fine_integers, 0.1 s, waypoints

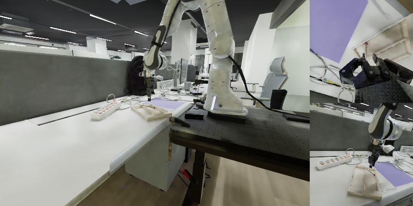R 463 -24 79, 0 0 -100, -46 89 0, 36. Camera -58 827 300, 47 -85 -24, -87 -49 1
46268,-2437,7895,-7398,30523,-7,3565

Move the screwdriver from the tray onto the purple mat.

46512,-2873,5395,-7406,30537,-30,3603
